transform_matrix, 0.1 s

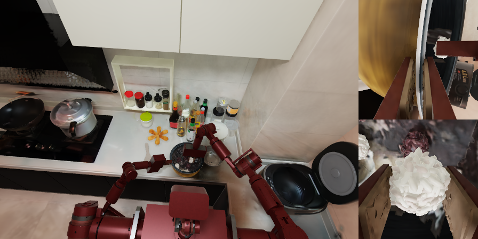R 479 -40 118, -13 11 -98, 4 -99 -12, 30. L 441 100 136, 38 -82 -42, 18 -38 91, 4. Camera -95 33 1224, 64 2 -77, 7 -100 3
right matrix: 0.991 0.045 -0.130 0.479 0.060 -0.992 0.115 -0.040 -0.123 -0.122 -0.985 0.118; gripper: 0.030
left matrix: 0.905 0.181 0.384 0.441 0.425 -0.379 -0.822 0.100 -0.004 0.908 -0.420 0.136; gripper: 0.004

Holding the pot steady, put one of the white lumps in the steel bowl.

right matrix: 0.992 0.047 -0.120 0.484 0.060 -0.992 0.113 -0.046 -0.114 -0.119 -0.986 0.125; gripper: 0.027
left gripper: 0.000
